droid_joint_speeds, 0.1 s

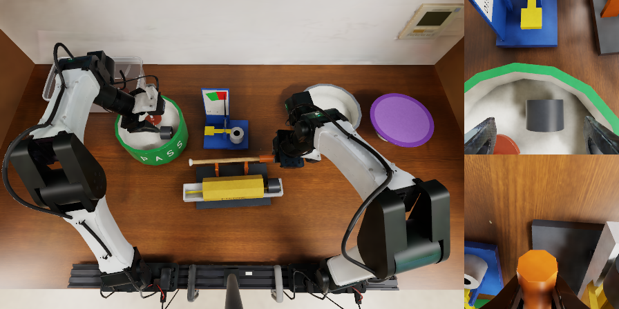R joints 14 100 70 -52 -14 101, 322 -125 105, 7 28 -96, -99 -7 -9, 20. L joints 9 122 108 -78 34 101, 416 224 156, 6 -57 -82, -100 0 -7, 62. Camera 43 1 785, 39 1 -92, 1 -100 0

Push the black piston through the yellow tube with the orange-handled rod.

[-0.44, 0.12, 0.20, -0.20, -0.05, -0.45, 0.92, 0.00, 0.00, 0.00, 0.00, 0.00, 0.00, 0.33]
